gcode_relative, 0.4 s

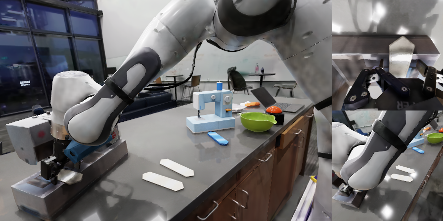R 611 447 96, 32 16 -93, -44 90 0, 79. Camera 31 491 414, 74 -63 -25, -66 -75 -7

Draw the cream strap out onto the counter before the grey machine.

G91 G1 X0.0 Y-0.4 Z0.0 A0.0 B0.0 C0.0 S79.0
